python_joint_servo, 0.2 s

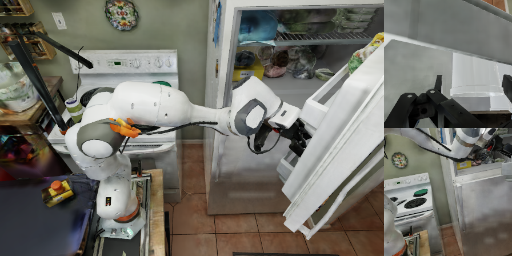R joints 1 -6 -1 -113 -44 151 56, 697 -35 369, 73 -35 -59, 42 91 -1, 76. Camera 242 -431 925, 8 69 -72, 99 -12 0
arm.servo_j([0.017, -0.106, -0.017, -1.976, -0.773, 2.640, 0.972])
arm.gripper.move(0.076)

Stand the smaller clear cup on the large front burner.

arm.servo_j([0.007, -0.074, -0.016, -1.947, -0.810, 2.661, 1.016])
arm.gripper.move(0.035)
